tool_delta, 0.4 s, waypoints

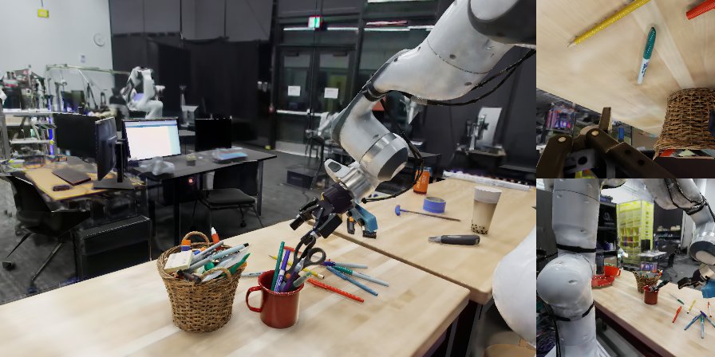R 88 321 750, -72 68 -16, 22 1 -98, 83. Camera 428, 1 23 97, 100 -6 0

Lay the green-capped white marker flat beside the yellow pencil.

R499501498499501501499
